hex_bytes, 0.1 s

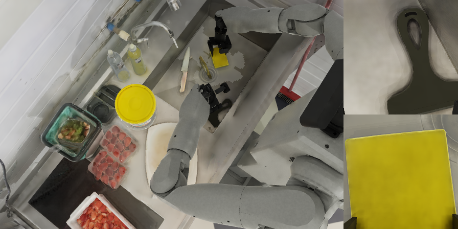R 258 1479 666, 6 88 -46, -99 0 -12, 71. L 205 1386 376, 38 92 10, 42 -8 -90, 86. Camera 1499, 0 98 21, 100 0 0

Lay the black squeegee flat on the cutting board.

8008008008008008004667F580F8C98047AB7EB082
